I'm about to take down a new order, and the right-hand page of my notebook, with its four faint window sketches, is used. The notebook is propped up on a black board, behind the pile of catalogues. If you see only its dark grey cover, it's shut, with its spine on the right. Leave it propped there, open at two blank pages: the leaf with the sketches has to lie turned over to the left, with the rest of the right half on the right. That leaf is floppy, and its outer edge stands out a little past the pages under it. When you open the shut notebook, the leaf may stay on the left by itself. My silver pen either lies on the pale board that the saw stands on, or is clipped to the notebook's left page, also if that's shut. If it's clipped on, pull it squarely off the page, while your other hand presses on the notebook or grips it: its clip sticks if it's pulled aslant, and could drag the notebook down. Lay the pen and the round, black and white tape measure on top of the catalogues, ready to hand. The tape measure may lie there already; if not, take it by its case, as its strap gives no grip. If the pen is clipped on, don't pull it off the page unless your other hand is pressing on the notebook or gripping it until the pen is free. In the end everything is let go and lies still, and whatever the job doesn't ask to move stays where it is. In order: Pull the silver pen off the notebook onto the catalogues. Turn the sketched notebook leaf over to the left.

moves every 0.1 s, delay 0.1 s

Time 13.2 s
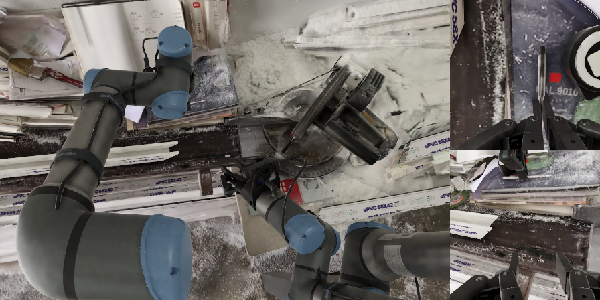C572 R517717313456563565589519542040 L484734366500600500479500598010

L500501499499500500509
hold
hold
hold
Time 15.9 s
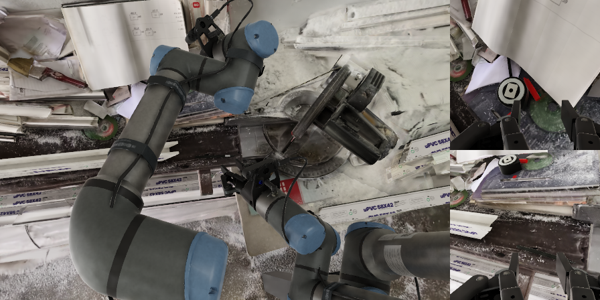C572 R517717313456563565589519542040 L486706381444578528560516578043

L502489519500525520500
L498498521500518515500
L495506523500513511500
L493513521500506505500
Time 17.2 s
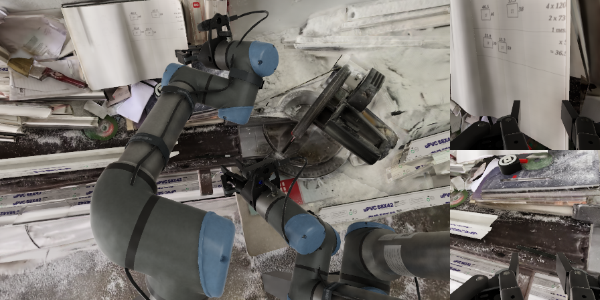C572 R517717313456563565589519542040 L483709396437562547576534556043

L492512513
L490508507
L492503501
L495501499
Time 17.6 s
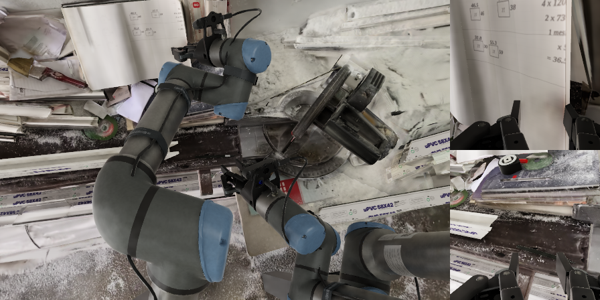C572 R517717313456563565589519542040 L479713401437562547576534556043

L499496495
L500492491
L501489489
L502490490
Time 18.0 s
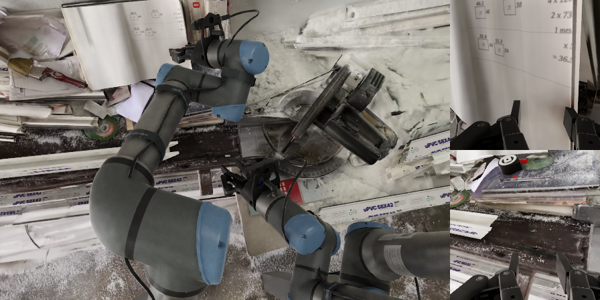C572 R517717313456563565589519542040 L479712399437562547576534556043

L501493494
L501496497
L501498499
L501498499
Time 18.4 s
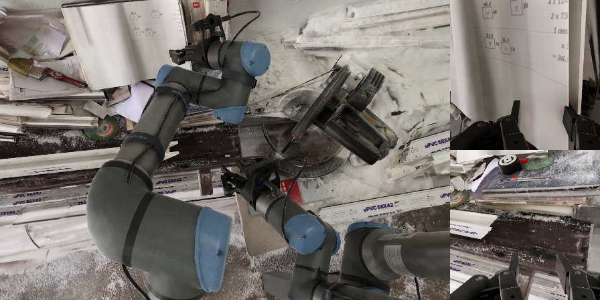C572 R517717313456563565589519542040 L479710397437562547576534556043

L501498499
L500498499
hold
hold
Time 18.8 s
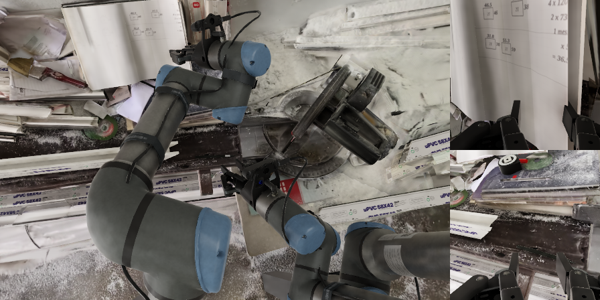C572 R517717313456563565589519542040 L479710397437562547576534556043

hold
hold
L496496495
L492492489
L487489484504498499500
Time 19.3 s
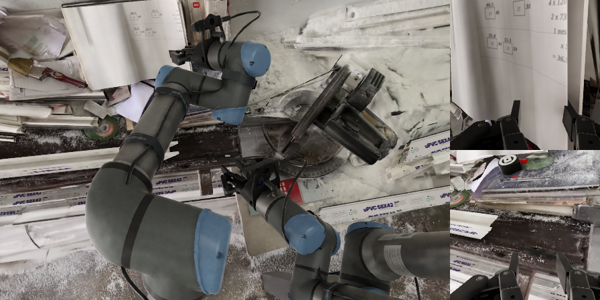C572 R517717313456563565589519542040 L479709395437562547576534556043

L485490482508496498500
L491494488508496498460
L497497495506497499460
L504501503503498499460
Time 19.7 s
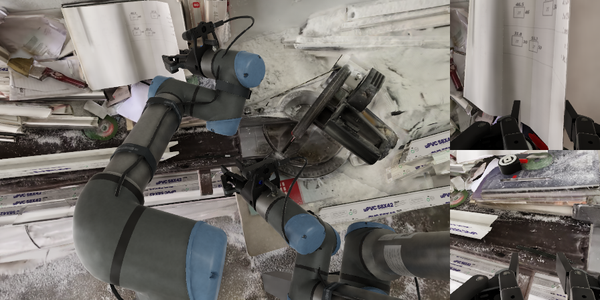C572 R517717313456563565589519542040 L475706390436559550574528561035

L506503505501499500472
L505504505499500500488
L502503502
L500502501
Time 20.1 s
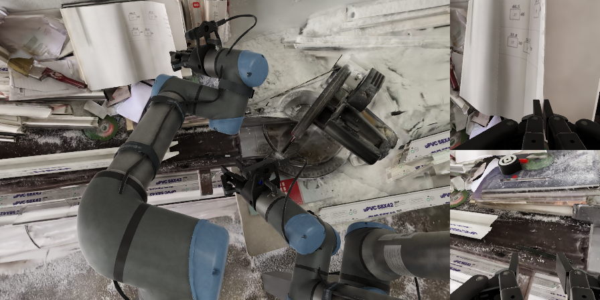C572 R517717313456563565589519542040 L476706391436558550573527563004

L500502501
L498498496501504496496
L497494491501508493496
L491487482502515487496
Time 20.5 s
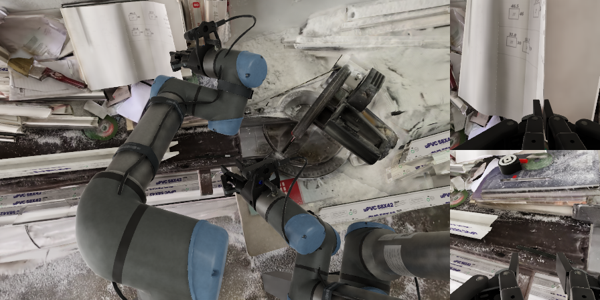C572 R517717313456563565589519542040 L476706390439560552576525561004

L487482477503520483496
L480480473504524479496
L478480474504525479496
L473483476504525479496
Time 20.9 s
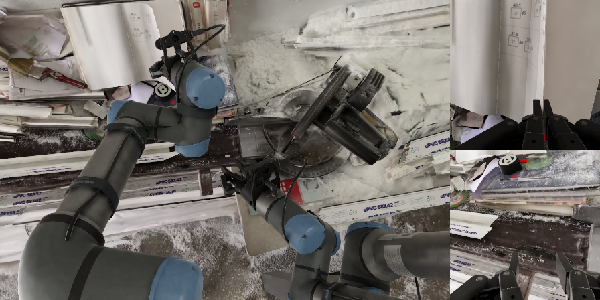C572 R517717313456563565589519542040 L470699381474569568593500536004

L471484477504524479496
L466488480504524478496
L464490482504525478496
L461494487504525479496
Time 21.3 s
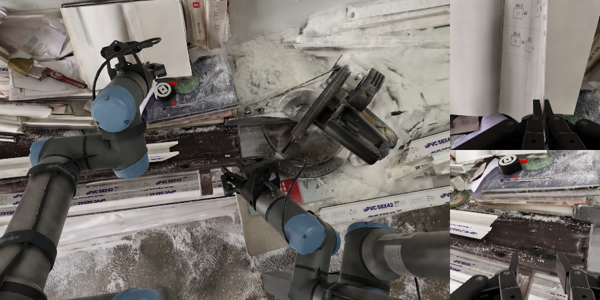C572 R517717313456563565589519542040 L460694374511567573597476508003

L460496489504525479496
L459501494504524479496
L459504496504525479496
L460508501504522481526
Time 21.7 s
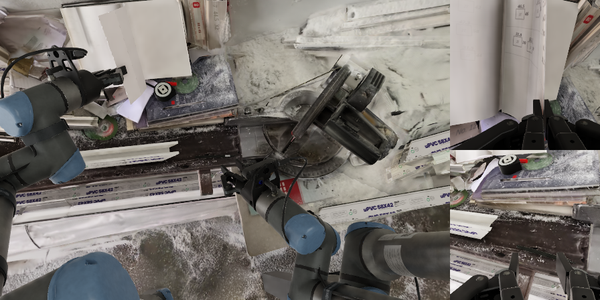C572 R517717313456563565589519542040 L445693370551555566584451476003

L461509504504520483526
L455514510502512489526
L447517515501507494515
L451525521
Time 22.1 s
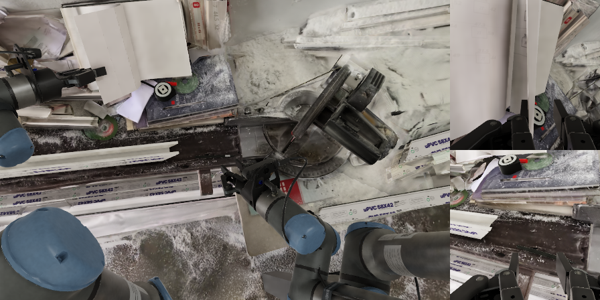C572 R517717313456563565589519542040 L430697372573541554566438458029

L460528526
L467526524
L467522520
L472510505500500500530
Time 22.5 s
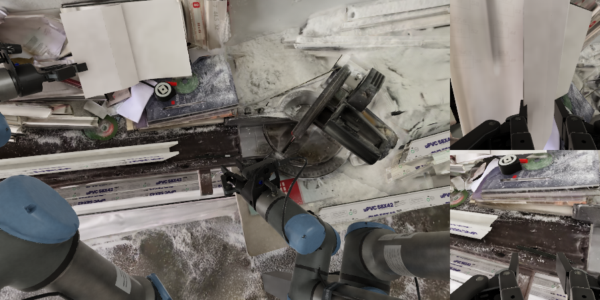C572 R517717313456563565589519542040 L415706381575540553565437457029

L477500494500500500530
L481484478500500500530
L483474470501500500517
L488475472
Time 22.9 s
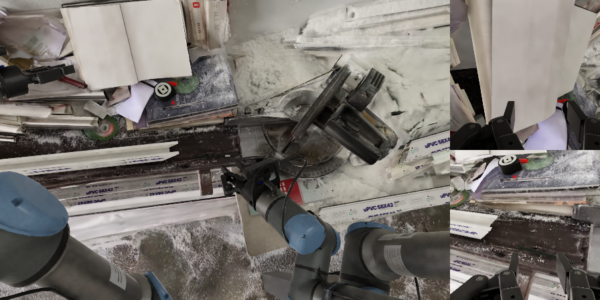C572 R517717313456563565589519542040 L407705377575540553564437457057

L492483479
L496492490
L498497495
hold
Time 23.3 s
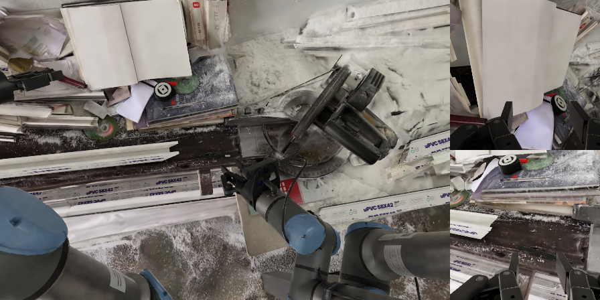C572 R517717313456563565589519542040 L404699371575540553564437456059

hold
hold
hold
hold
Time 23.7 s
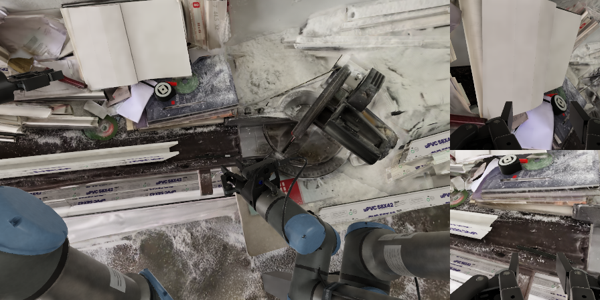C572 R517717313456563565589519542040 L404699371575540553564437456059

hold
hold
hold
hold
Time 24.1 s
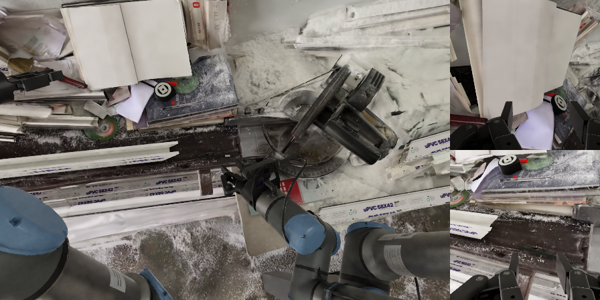C572 R517717313456563565589519542040 L404699371575540553564437456059

hold
hold
hold
hold
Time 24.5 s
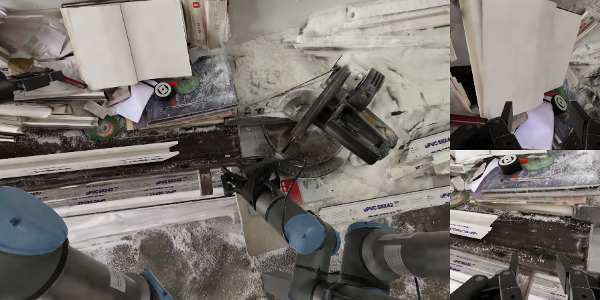C572 R517717313456563565589519542040 L404699370575540553564437456059

done
